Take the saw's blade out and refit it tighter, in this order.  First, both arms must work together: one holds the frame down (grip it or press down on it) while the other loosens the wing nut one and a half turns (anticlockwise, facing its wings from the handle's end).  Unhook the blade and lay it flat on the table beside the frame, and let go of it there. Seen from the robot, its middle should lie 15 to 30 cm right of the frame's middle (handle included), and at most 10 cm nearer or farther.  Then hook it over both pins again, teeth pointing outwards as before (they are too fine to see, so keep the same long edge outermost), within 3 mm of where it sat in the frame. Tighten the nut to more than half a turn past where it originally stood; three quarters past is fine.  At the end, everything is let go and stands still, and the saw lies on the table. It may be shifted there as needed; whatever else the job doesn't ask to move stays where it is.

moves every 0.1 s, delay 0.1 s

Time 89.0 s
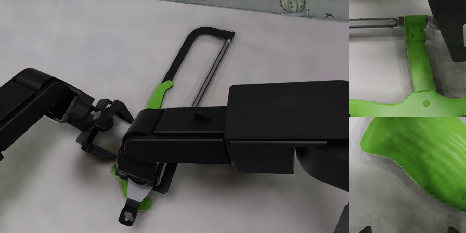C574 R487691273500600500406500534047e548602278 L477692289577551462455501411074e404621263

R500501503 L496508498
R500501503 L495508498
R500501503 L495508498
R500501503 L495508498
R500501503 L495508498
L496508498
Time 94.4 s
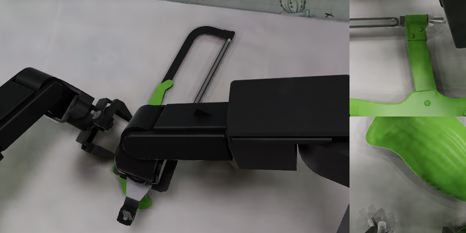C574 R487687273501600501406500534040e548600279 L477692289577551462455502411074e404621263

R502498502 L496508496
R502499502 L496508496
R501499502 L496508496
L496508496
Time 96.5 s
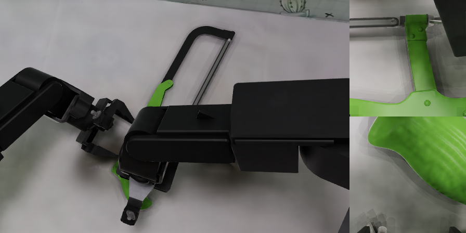C574 R488689273499600500405499532049e549601278 L477692289577551462455502411074e404621263

R502507501 L496508496
R502507501 L495508496
R502506500 L495508496
R501504500 L495508496
R500502500 L495508496
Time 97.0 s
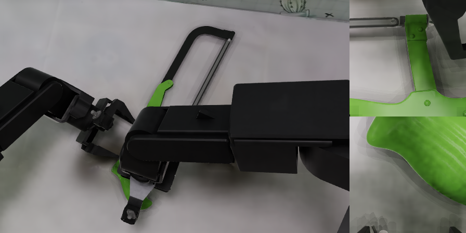C574 R488691273500600500406500534049e549602278 L477692289577551462455502411074e404621263

L496508496
L496508496
L496508496
L496508496
R500502500500500500495 L495508496
R500503500500500500495 L496508496
R500505500500500500492 L496508496
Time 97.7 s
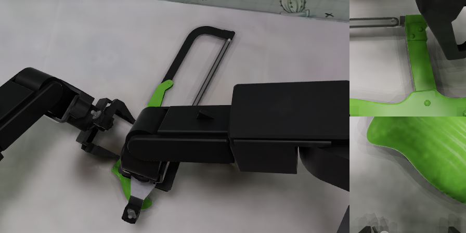C574 R489691274500600500406500534046e549603278 L477692289577551462455502411074e404621263

R499505500500500500495 L496508496
R499507500 L496509496
R499507500 L495508496
R498504499 L496508496
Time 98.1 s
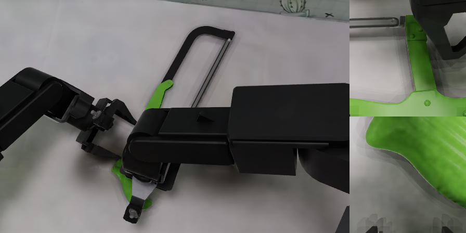C574 R489694274501600500406500534040e549604278 L477692289577551462455502411074e404621263

R497501499 L495509496
R499499498 L495508496
R502499497 L495509496
R501491497 L496508496
R500483497 L495509496
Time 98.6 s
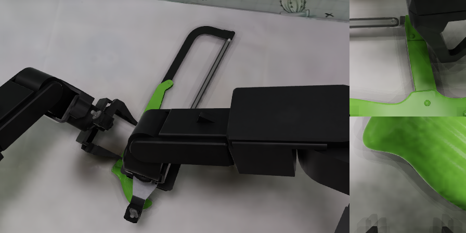C574 R489694274501600501406501535040e549604278 L477692289577551462455502411074e404621263

R498477498 L495508496
R497472502 L496508496
R497480502 L496508496
R497488501 L495508496
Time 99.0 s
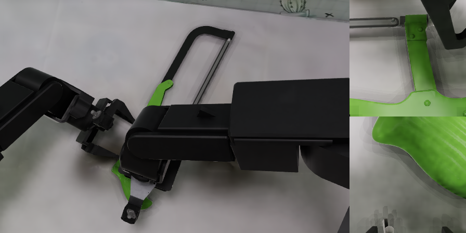C574 R489689274501600500406501535040e549601278 L477692289577551462455502411074e404621263

R499493499 L495508496
R499493498 L495509496
R499494499 L495508496
R499494498 L495509496
R499494500 L495509496
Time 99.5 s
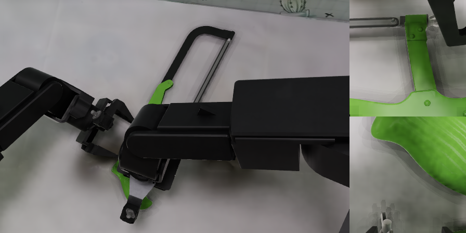C574 R489688274501600500406501535040e549600279 L477692289577551462455502411074e404621263

R500496501 L496508496
R500497501 L496508496
L495508496
L496508496
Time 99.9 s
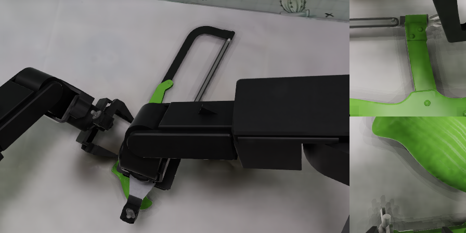C574 R489687274500600501406500534040e550599279 L477692289577551462455502411074e404621263

L496508496
L495508496
R499499500500500500461 L496508496
R498499500500500500461 L496508496
R498502501500499500476 L495508496
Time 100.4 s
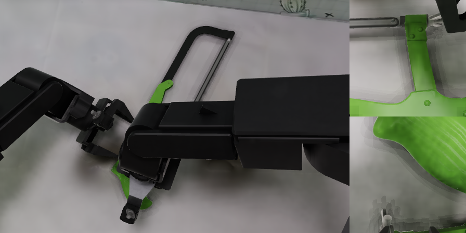C574 R489687274500600500406500534014e550599279 L477692289577551462455502411074e404621263

R498505500 L496508496
R498507501 L495508496
R498509500 L496508496
R498510499 L496508496
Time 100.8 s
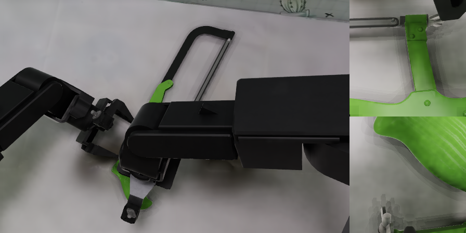C574 R489687274500600501406500533000e550599279 L477692289577551462455502411074e404621263

R498510497 L496508496
R498508498 L495508496
R499506500 L496508496
R500506500 L495508496
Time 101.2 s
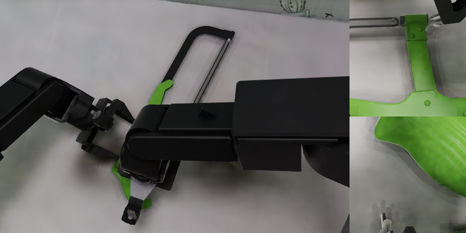C574 R489688273500600500406500533000e550600278 L477692289577551462455502411074e404621263

R499506500 L496508496
R499505500 L495508496
R498503500 L496508496
R498501499 L496508496
R498501499 L495508496
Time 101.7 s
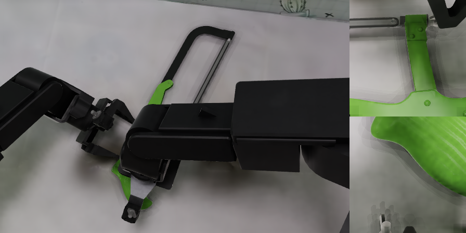C574 R489689274500600500406500534000e550601278 L477692289577551462455502411074e404621263

L496508496
L495508496
L495508496
L495508496
R501500500500500499540 L495508496
R501500500500500500540 L495508496
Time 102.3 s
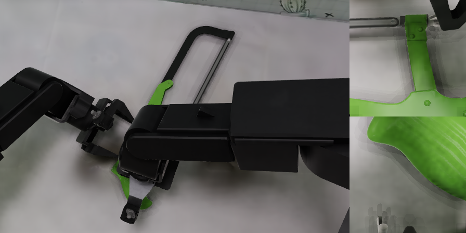C574 R488689274500600500406500533004e549601278 L477692289577551462455502411074e404621263

R500500500500500500540 L495508496
R502500499500500499520 L495509496
R501500500500500500507 L495508496
R501500500 L495508496
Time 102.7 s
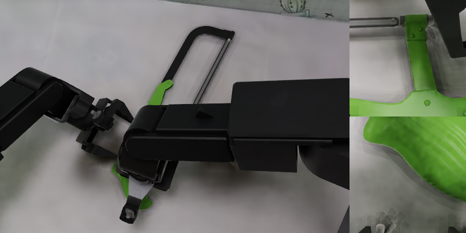C574 R488689274500600501406500533048e549601278 L477692289577551462455502411074e404621263

L495508496
L496508496
L496508496
L496508496
R500503499 L495508496
R500506500 L495508496
R501508499 L495508496
R501506499 L495508496
R502503501 L495508496
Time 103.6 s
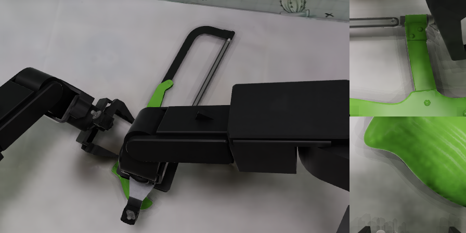C574 R488691273500600500405500533048e549602278 L477692289577551462455502411074e404621263

R501502502 L495508496
R501501503 L495508496
R501501503 L495508496
R501501503 L495508496
R501501503 L495508496
R501501502 L496508496
L495508496
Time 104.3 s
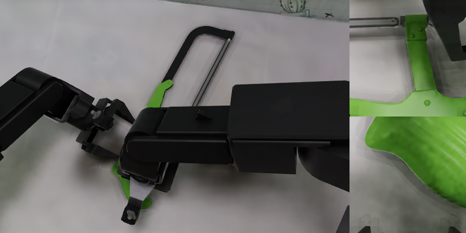C574 R488691273500600500406500533048e549603278 L477692289577551462455502411074e404621263

L495508496
L495508496
L495508496
L496508496
L495508496
L495508496
L495508496
R500502500500500500495 L495508496
R500503500500500500495 L495508496
R500505499500501500494 L495508496
R500506500 L495508496
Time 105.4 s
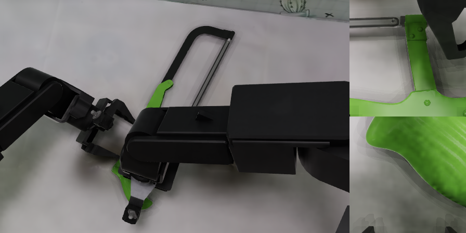C574 R489692274501600501406500533043e549603278 L477692289577551462455502411074e404621263

R499507499 L496508496
R499507499 L495509496
R498503500 L496508496
R498500499 L495508496
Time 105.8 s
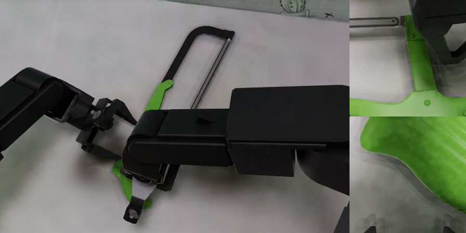C574 R489695274501600501406501534041e549605278 L477692289577551462455502411074e404621263

R500499498 L495508496
R502499498 L495508496
R502490497 L495508496
R501482497 L495509496
R499476498 L495508496
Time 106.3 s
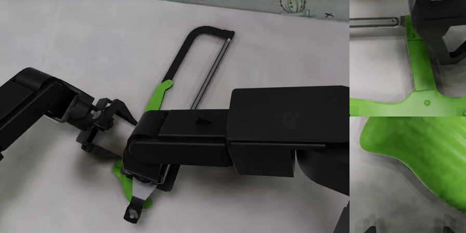C574 R489694273501600501406501535041e549604278 L477692289577551462455502411074e404621263

R495472502 L495508496
R495479501 L495509496
R495487500 L495508496
R496492497 L495508496
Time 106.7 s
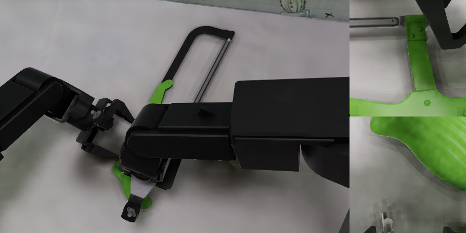C574 R489689274502600501406501535041e549601278 L477692289577551462455502411074e404621263

R496492497 L495508496
R496492497 L495508496
R496492497 L495509496
R498493498 L495508496
R499495500 L495508496
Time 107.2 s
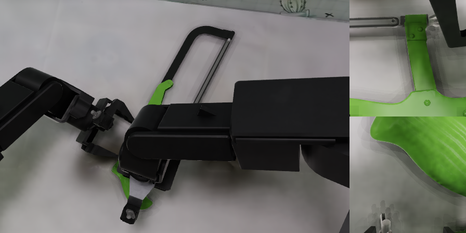C574 R488688274501600501406500534041e549600278 L477692289577551462455502411074e404621263

R501498500 L495508496
L495508496
L495508496
L496508496
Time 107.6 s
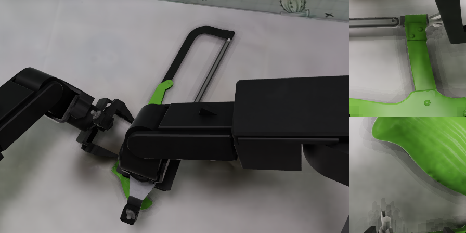C574 R489687273500600501406500534041e550600279 L477692289577551462455502411074e404621263

L495508496
L495508496
R499499501500499500460 L495508496
R498498502500499500460 L495508496
R498502502500500500474 L495508496
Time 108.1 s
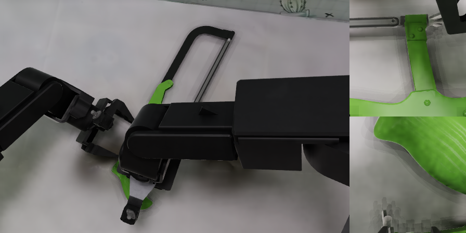C574 R489687273500600500406500534016e550600279 L477692289577551462455502411074e404621263

R498506501500500500495 L496508496
R499508501 L495508496
R499509500 L495508496
R499512499 L495509496
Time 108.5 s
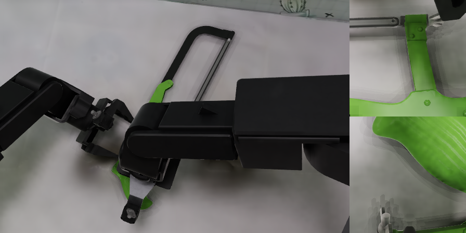C574 R489687274500600501406499533000e550600279 L477692289577551462455502411074e404621263

R499511498 L495508496
R500508499 L495508496
R500506501 L496508496
R500506501 L495508496
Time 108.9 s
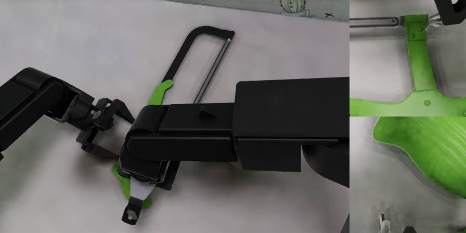C574 R488688273499600500405499532000e550601278 L477692289577551462455502411074e404621263

R500506501 L495508496
R500506501 L495508496
R500505500 L496508496
R499503500 L495508496
R499502499 L495508496
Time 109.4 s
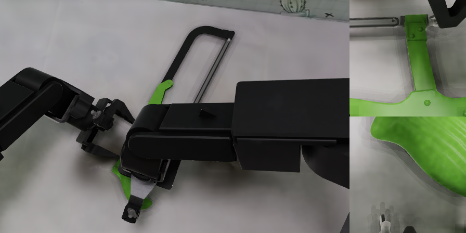C574 R489689274500600500406500534000e550601278 L477692289577551462455502411074e404621263

R498501499 L495508496
R499501498 L495509496
L495509496
L495508496
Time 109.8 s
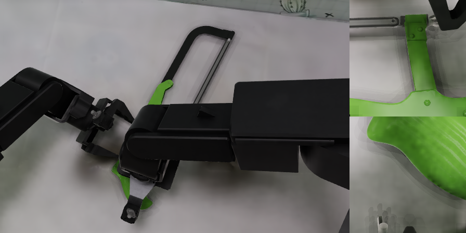C574 R488689274500600500406500533000e549601278 L477692289577551462455502411074e404621263

L495508496
L495508496
R500500500500500500540 L495508496
R500500500500500500540 L496508496
R500500500500500500540 L495508496
R502500500500500499520 L495508496
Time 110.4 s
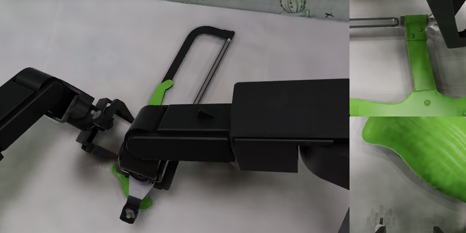C574 R488689274499600500406499534036e549601278 L477692289577551462455502411074e404621263

R502501501500500500507 L495508496
L495508496
L495508496
L495508496
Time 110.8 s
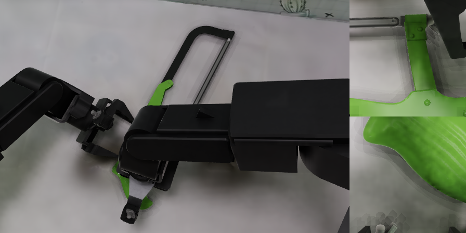C574 R488689274500600501406499533048e549602278 L477692289577551462455502411074e404621263

L495508496
L495508496
R500503500 L495508496
R500506500 L495508496
R500507500 L495508496
R501505500 L495508496
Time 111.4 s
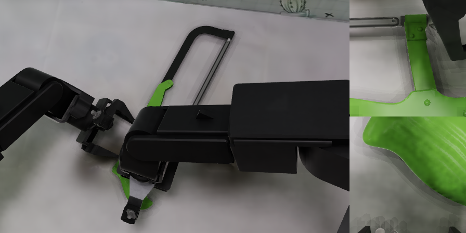C574 R488691274500600500406499533048e549602278 L477692289577551462455502411074e404621263

R501502501 L495508496
L495509496
L495508496
L495508496
L495508496
L495508496
L495508496
L495508496
L495508496
L495508496
L495508496
L495508496
R500502500500500500495 L495508496
R500503500500500500495 L495508496
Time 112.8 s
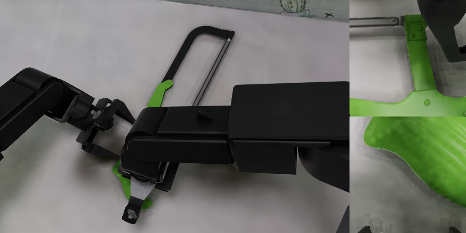C574 R488691274500600500406500533048e549603278 L477692289577551462455502411074e404621263

R500504500500500499494 L495508496
R499504500 L495508496
R498505499 L495508496
R497506498 L495508496
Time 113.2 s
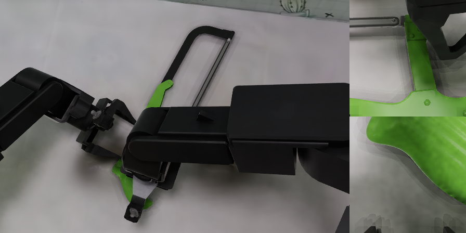C574 R490693274502600501406501533042e549604278 L477692289577551462455502411074e404621263

R496504497 L495508496
R496500497 L495508496
R497498497 L495508496
R499498496 L495508496
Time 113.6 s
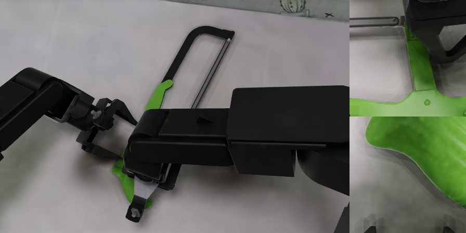C574 R490695274502600501406501534042e549605278 L477692289577551462455502411074e404621263

R499490496 L495508496
R499482495 L495508496
R496475497 L495508496
R495471501 L495508496
R495479502 L495508496
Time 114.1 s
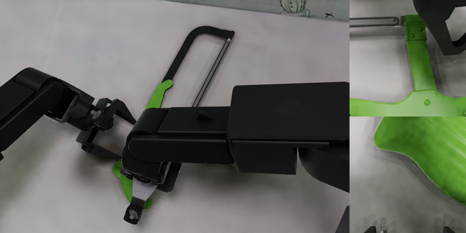C574 R490691274503600500406502534042e549603278 L477692289577551462455502411074e404621263

R495487499 L495508496
R497492497 L495508496
R497493497 L495508496
R497493497 L495509496
R497493497 L495508496
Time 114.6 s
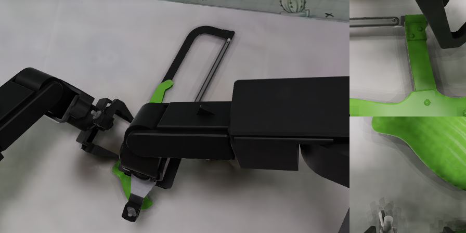C574 R489689274502600501406502534042e549600279 L477692289577551462455502411074e404621263

R498494499 L495508496
R499495500 L495508496
R500497500 L495508496
L495508496
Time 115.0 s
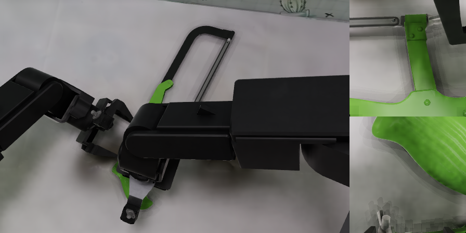C574 R489687274501600501406501533042e549600279 L477692289577551462455502411074e404621263

L495508496
L495508496
L495508496
R499499501500500500460 L495508496
R499499501500501500460 L495508496
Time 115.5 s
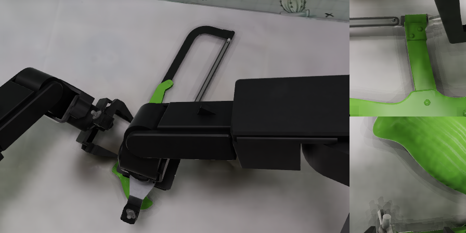C574 R489687274501600501406501533034e549600279 L477692289577551462455502411074e404621263

R499502501500501500474 L495508496
R500506501500500500495 L495508496
R500507501 L495508496
R500509501 L495508496
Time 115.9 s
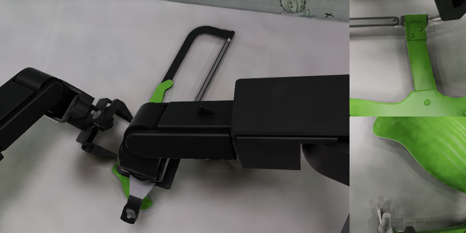C574 R489687274501600501406500533000e549600279 L477692289577551462455502411074e404621263

R500511500 L495508496
R500511498 L495508496
R501508499 L495508496
R501506501 L495508496
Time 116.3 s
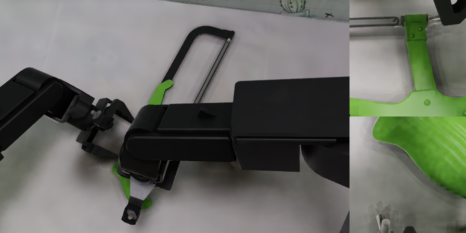C574 R489688273500600500405500532000e549601278 L477692289577551462455502411074e404621263

R501506501 L495508496
R501506501 L495508496
R501506501 L495508496
R500505501 L495508496
R499503500 L495508496
L495508496
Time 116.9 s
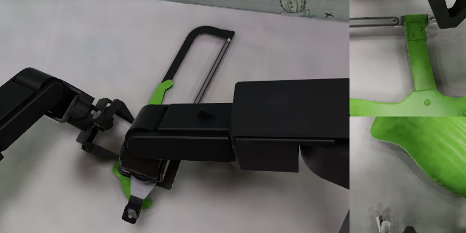C574 R489689274501600500406501533000e549601278 L477692289577551462455502411074e404621263

L495508496
L495508496
L495508496
L495508496
L495508496
R500501499500500500540 L495508496
R500500499500500500540 L495508496
R500500499500500500538 L495508496
